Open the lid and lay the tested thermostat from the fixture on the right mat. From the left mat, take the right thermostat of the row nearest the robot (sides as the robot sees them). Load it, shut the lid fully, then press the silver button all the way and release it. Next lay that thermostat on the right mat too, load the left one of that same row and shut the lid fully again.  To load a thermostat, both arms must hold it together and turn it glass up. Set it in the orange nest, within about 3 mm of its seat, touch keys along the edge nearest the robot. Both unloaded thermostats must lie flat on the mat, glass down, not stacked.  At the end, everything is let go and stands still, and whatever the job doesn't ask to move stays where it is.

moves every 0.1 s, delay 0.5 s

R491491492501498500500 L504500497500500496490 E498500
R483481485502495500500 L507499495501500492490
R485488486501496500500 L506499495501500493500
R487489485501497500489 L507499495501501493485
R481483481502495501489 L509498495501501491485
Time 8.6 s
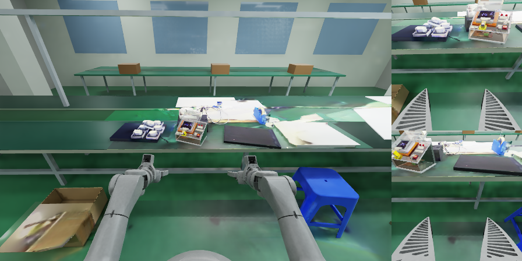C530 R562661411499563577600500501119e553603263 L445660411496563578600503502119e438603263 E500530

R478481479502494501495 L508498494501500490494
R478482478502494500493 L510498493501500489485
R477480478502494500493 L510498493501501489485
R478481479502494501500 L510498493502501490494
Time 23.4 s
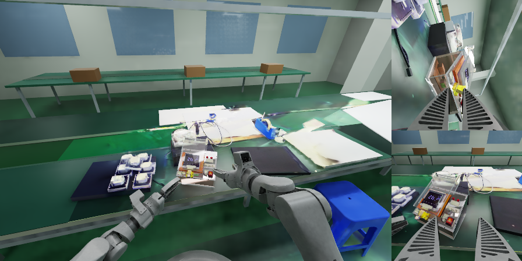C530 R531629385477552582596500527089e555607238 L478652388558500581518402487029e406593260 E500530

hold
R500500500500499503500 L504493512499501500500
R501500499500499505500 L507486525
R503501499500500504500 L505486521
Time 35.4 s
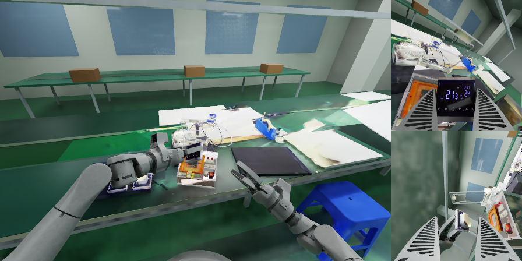C530 R541620375430465562496589546089e581605256 L498612394560534573575444465087e406592259 E500530

R469478493500500502500 L500489489499505484500
R474481494e496502483 L500490492499504487500
R475481494e497501485 L500490492499504487500
R474483495 L501488491500504486500
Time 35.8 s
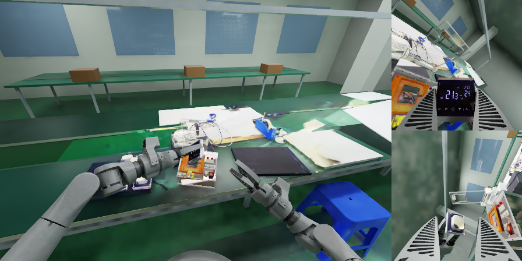C530 R539618375430466562497589546089e580606253 L499607388574516565553426458087e404591254 E500530

R475483495 L502489492500504488500
R479486495 L502490494500503489500
R483488496 L502491495500503491500
R486490497 L502492496500503492500
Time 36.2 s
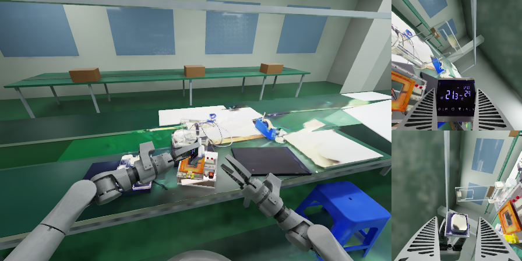C530 R528610374430465562496589546089e577607246 L499603383580500559533417456087e404592253 E500530

R488491497 L501492497500502494500
R490493497 L502494498500502495500
R491494498 L502494498500502496500
R492495498 L502495498500501497500
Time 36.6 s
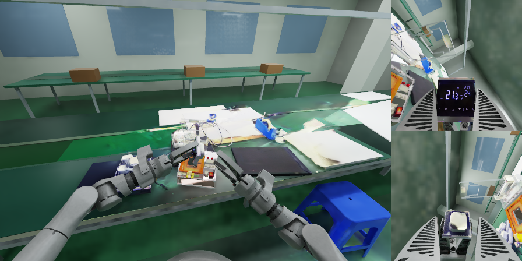C530 R520605373430465562497589546089e574608241 L499600380582488555518413454087e405593253 E500530

R493495498 L502494498500501496500
R493495498 L501495498500501496500
R493495498 L501496498500501497500
R493495498 L501494498500502497500
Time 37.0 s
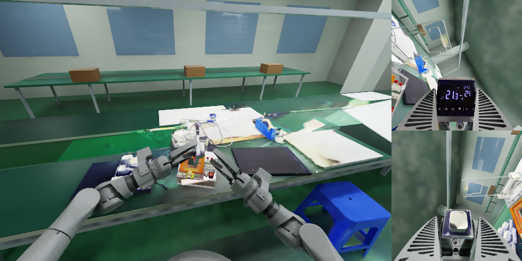C530 R516602372430465562497589546089e573608240 L500598379583482553510412454087e406593255 E500530

R495496498 L501495499
R496497499 L501497500
R497498499 L501497499
R497498499 L501497499
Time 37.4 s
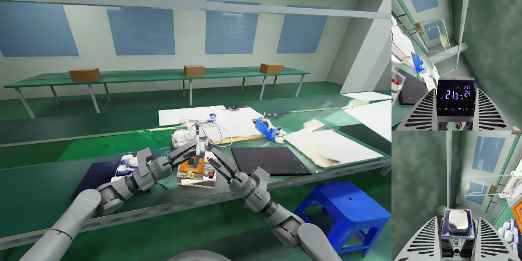C530 R515601372430465562497589546089e572608239 L500597378583479552507411454087e407593255 E500530

R497498499 L501497499
R497498499 L501498499
R499498499 L501498500
hold
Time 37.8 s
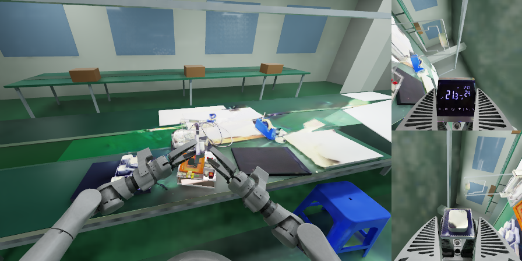C530 R514600372430465562496589546089e572608239 L500597378583478551505411454087e407593256 E500530

hold
hold
hold
hold
R493497506
